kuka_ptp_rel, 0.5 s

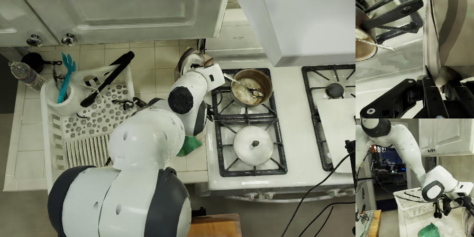R joints 8 32 -27 -124 3 197 18, 677 -240 144, 61 -35 -71, 50 87 0, 13. Camera 254 -98 975, 28 -2 -96, -8 -100 0

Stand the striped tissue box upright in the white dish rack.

PTP_REL {A1 32.23, A2 1.71, A3 -25.81, A4 -4.23, A5 12.57, A6 -6.34, A7 2.64}
GRIP(0.2)
